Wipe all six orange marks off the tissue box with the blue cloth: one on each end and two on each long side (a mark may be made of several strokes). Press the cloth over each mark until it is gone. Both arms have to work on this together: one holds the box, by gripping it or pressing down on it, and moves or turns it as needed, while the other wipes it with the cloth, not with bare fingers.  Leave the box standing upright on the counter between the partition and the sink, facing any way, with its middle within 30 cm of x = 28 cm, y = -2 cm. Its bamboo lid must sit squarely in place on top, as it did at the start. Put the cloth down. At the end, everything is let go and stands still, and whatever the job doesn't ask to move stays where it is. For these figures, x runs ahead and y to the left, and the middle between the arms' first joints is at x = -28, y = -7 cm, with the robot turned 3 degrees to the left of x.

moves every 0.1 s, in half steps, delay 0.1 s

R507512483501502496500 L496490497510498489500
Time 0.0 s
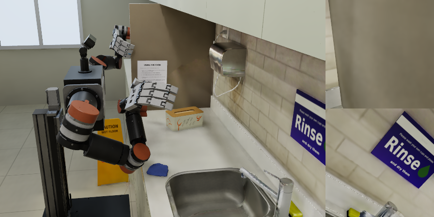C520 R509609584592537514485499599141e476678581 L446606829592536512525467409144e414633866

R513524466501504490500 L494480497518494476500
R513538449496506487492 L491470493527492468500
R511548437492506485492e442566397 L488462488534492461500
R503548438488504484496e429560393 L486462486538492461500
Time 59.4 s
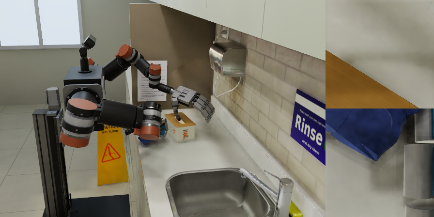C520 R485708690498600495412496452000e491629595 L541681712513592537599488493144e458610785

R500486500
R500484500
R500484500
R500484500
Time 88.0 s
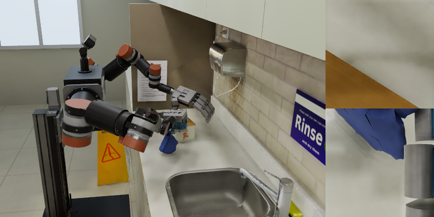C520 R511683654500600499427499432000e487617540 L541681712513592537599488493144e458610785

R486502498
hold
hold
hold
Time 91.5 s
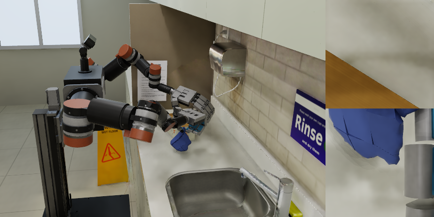C520 R533682657482598511408488463000e489613551 L541681712513592537599488493144e458610785

R498516500
R498514500
R492508497
R487504494
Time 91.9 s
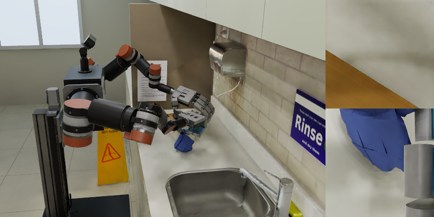C520 R532684657482598511408487463000e490614551 L541681712513592537599488493144e458610785

R479502491500498500500
R473500488
R470500485500496500500
R468500483500494500500
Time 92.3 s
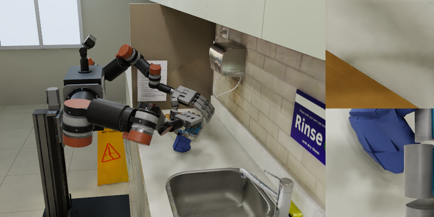C520 R527684655482598511409488461000e489614548 L541681712513592537599488493144e458610785

R468500483
R468498485500496500500
R473498488
R479500489
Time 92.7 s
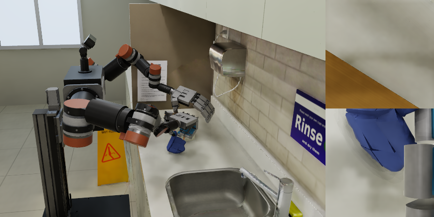C520 R520684652482598510410488458000e487613544 L541681712513592537599488493144e458610785

R489500494
hold
hold
hold
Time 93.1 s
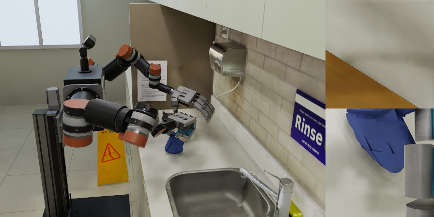C520 R518684651482598510410488458000e486612543 L541681712513592537599488493144e458610785

R503492494498500500500
R505482491496500497500
R513484480495496491500
R519490468492494485500
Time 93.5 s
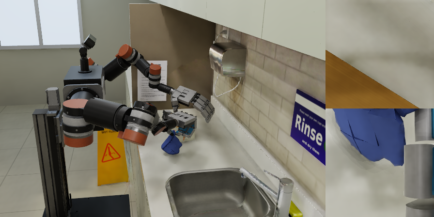C520 R520682649485599508410489457000e485610541 L541681712513592537599488493144e458610785

R524496461490496484500
R524496461490496484500
R524496461490494484500
R524496463490494484500
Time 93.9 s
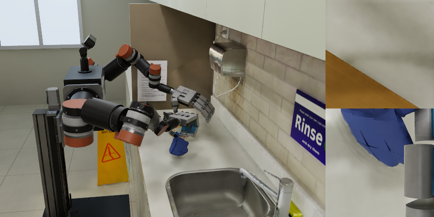C520 R525681640497600500411497454000e482609536 L541681712513592537599488493144e458610785

R528502464488496486500
R527506466485494490500
R525514479481492491500
R526524490477494491500
